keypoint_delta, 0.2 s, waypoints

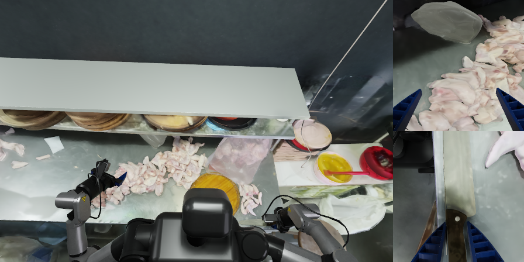R 450 1260 223, -18 98 1, 2 -1 100, 27. L -392 1063 441, 32 59 74, 92 0 -40, 102. Camera 1280, 2 84 55, 100 -2 0

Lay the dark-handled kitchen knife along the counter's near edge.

R500503500500500527499500473
